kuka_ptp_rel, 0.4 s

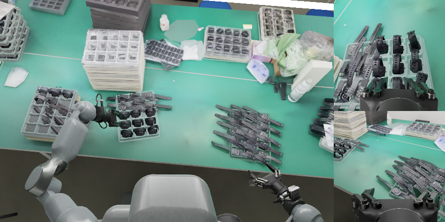R joints 83 -74 -85 117 3 -30 -80, 293 -452 223, 75 31 -59, 38 -93 0, 89. L joints 18 -49 17 -68 1 9 62, 581 196 94, 23 -54 -81, -97 -14 -18, 38. Camera 9 -21 1414, 43 -1 -90, 0 -100 1

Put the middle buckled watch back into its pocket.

L: PTP_REL {A1 0.62, A2 2.12, A3 -0.71, A4 0.21, A5 -0.89, A6 -2.19, A7 0.73}
L: GRIP(38.3)
